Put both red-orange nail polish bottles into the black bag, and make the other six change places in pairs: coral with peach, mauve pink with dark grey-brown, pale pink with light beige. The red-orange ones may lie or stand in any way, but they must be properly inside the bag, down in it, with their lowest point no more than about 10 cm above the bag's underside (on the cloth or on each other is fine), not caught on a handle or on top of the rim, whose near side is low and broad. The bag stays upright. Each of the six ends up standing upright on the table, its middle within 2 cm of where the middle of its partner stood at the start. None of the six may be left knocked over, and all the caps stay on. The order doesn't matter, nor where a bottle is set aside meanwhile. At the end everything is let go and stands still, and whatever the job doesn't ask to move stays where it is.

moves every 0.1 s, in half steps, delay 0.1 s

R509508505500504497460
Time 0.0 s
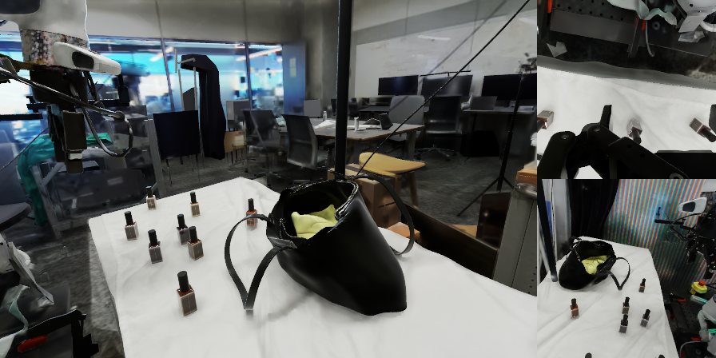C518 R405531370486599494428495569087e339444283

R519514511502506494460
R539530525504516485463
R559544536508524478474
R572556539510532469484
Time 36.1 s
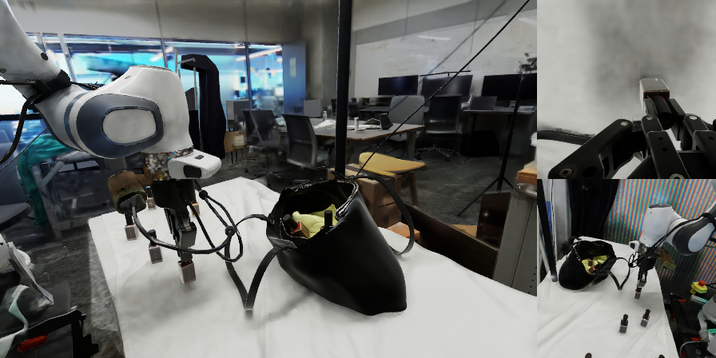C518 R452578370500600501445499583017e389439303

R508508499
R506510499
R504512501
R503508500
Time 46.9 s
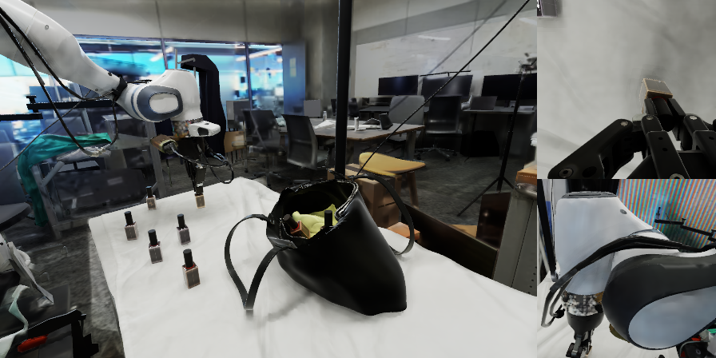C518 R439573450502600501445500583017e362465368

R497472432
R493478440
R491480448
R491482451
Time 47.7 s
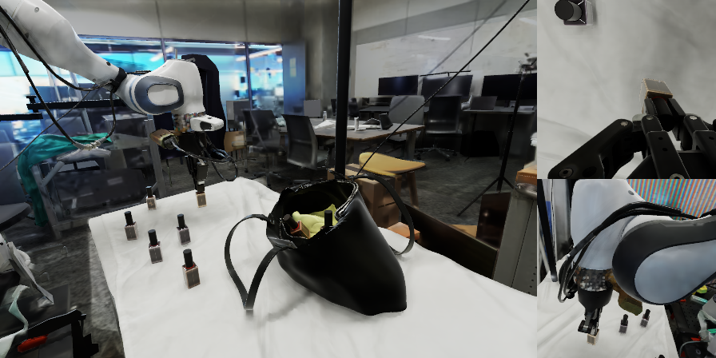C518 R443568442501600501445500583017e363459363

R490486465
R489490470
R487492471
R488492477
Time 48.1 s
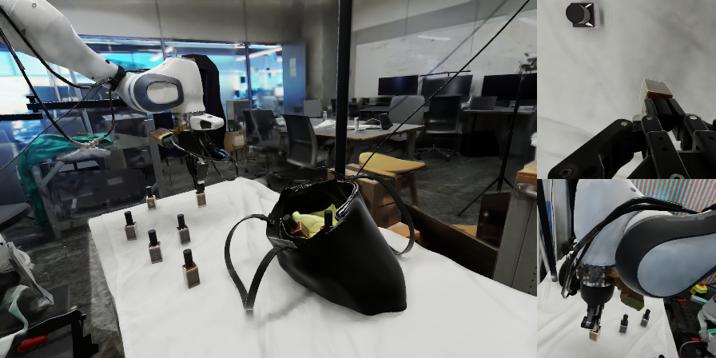C518 R443567439501600500445500583017e363458361

R489494485
R495496493
hold
R503500503
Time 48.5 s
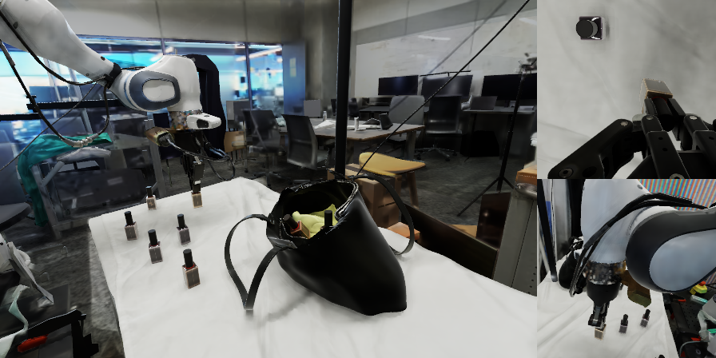C518 R441566437499600500444500583017e363456359

R505502504
R505502504
R505502504
R505502504
R503504503
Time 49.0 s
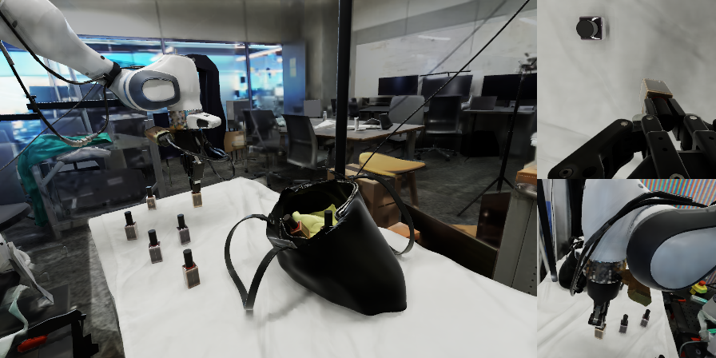C518 R441566437500600500444500583017e363456359

R503504503
R503504503
R503504503
R506498492
R511492481
R515486466
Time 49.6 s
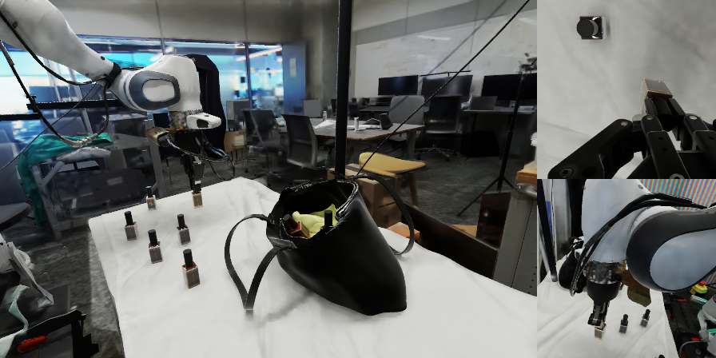C518 R442566436500600500444500583017e363456359

R518480453
R520474433
R517468420
R513466407505498504490
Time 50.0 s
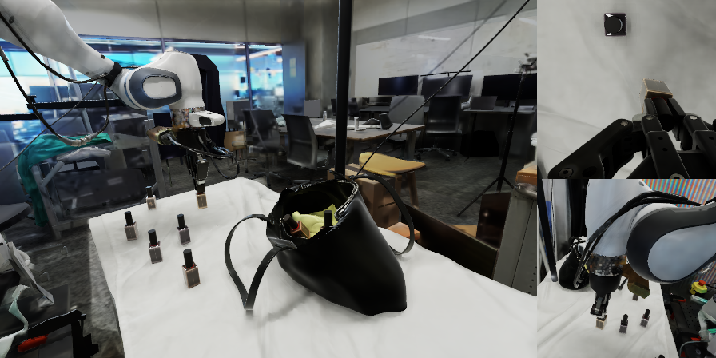C518 R447564430503600497446504584017e363454357

R507466401506496508490
R501470399506496508490e518442406
R497476401507494511490e522444401
R497482401507494511490
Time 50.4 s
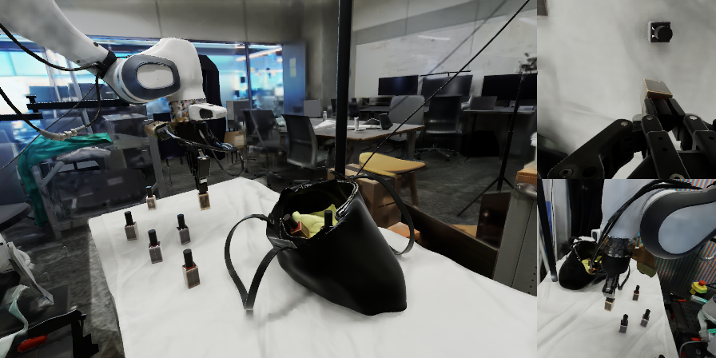C518 R452559416505600497447505585017e364448348

R495486402507494511490
R495490402507494511490
R494494404507492511490
R496498405505492509490
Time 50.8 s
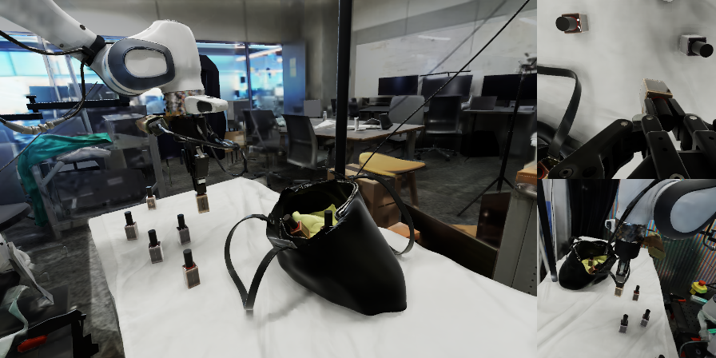C518 R454554402504600498447504585017e364442337

R500500403505492507490
R501498405503494505490
R501494402
R501496399
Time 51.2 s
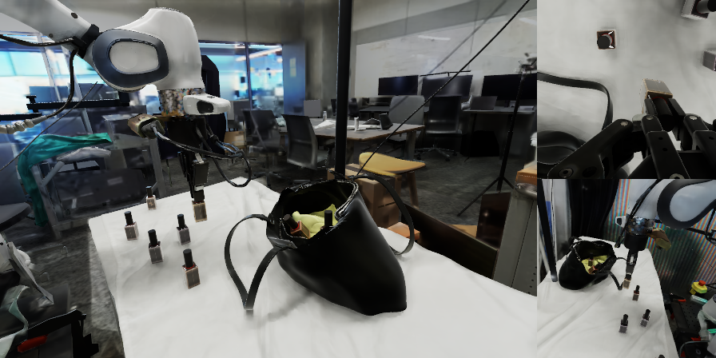C518 R457553388501600500446501584017e362440331

R498498397
R495502394
R491512396
R486520398
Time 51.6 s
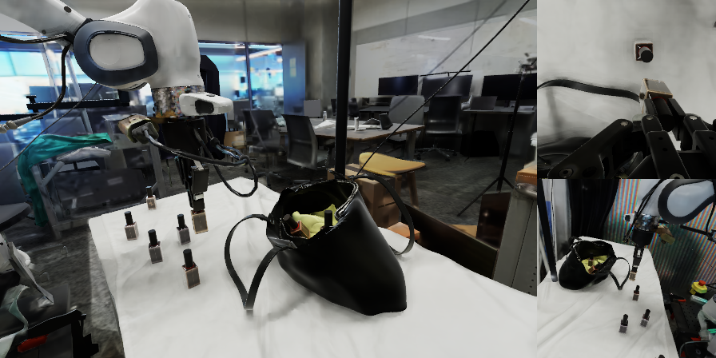C518 R460553373502600499446502584017e358441331

R480540408
R480556418e496498489
R476576435e514494486
R474588450
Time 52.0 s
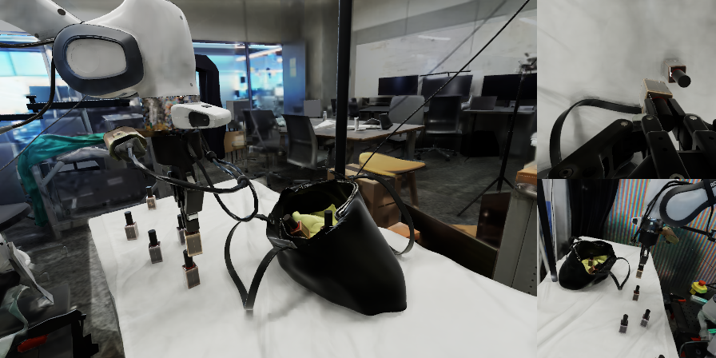C518 R460557360502600498446502584017e356441330

R474592463505496504490
R476578475505496504490
R480570483503496505490
R485562490503496505490
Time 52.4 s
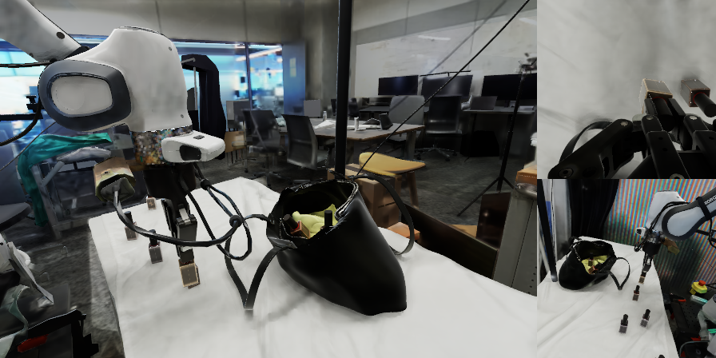C518 R458568354502600499446502584017e360440329

R488556490502496504490
R491546489502496504490
R492542491
R492538491
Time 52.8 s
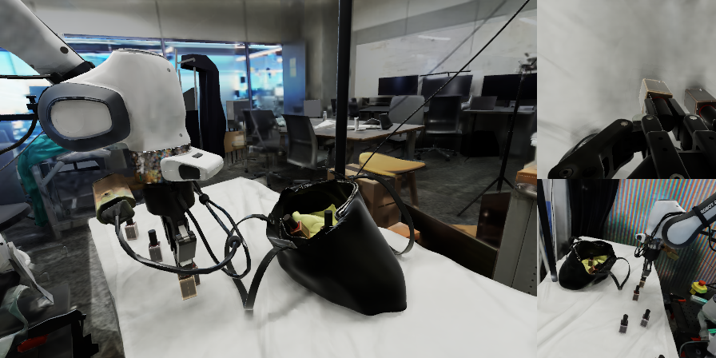C518 R457573353502600499445502584017e364439327

R492536494
R492536494
R491530495
R491528495
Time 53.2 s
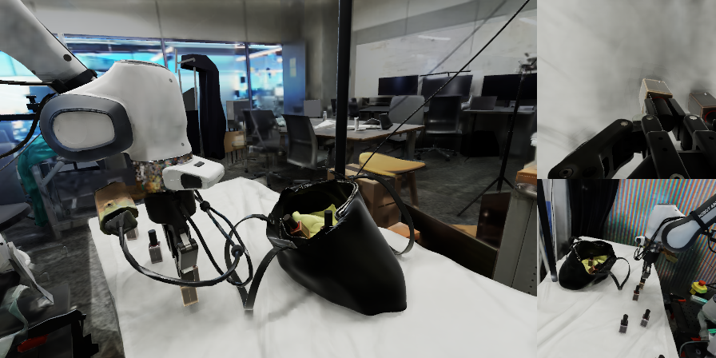C518 R457577353502600500444502583017e368439326

R490530494
R491526492
R490522494
R490518494
